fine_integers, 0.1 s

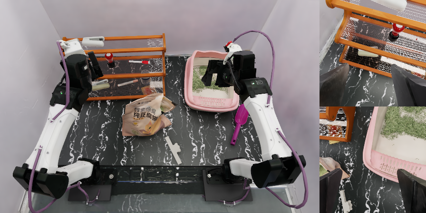R 341 -221 300, 77 27 -58, 18 -96 -21, 87. L 350 298 351, 90 29 -32, 33 -94 8, 66. Camera -181 8 963, 50 0 -86, 0 -100 0
34130,-22068,30026,-25682,-938,-12730,8680,34977,29797,35088,-24072,-4723,-17427,6642

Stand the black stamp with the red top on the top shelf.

34130,-22068,30027,-25682,-938,-12730,8680,39493,27396,35094,-21942,-3042,-21551,6552
